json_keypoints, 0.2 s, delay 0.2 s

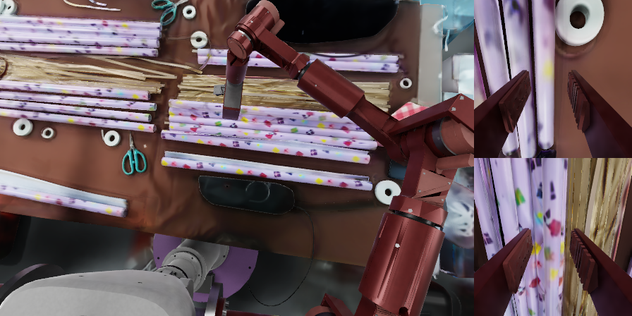R 568 -134 108, 1 13 -99, 100 -3 0, 35. L 501 719 73, 0 -17 -98, -100 3 0, 35. Base. Camera 291 -211 820, 14 6 -99, 8 -100 -5
{"right": {"points": [567.0, -149.0, 227.5, 540.4, -133.2, 108.4, 595.1, -134.6, 108.6]}, "left": {"points": [501.2, 740.0, 190.8, 473.4, 719.9, 72.6, 528.2, 718.4, 72.6]}, "base": [0.0, 0.0, 0.000]}

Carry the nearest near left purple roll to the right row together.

{"right": {"points": [568.3, -146.2, 227.8, 542.1, -130.5, 108.6, 595.9, -132.1, 108.8]}, "left": {"points": [500.5, 741.9, 190.8, 473.2, 721.6, 72.6, 527.6, 720.3, 72.8]}}
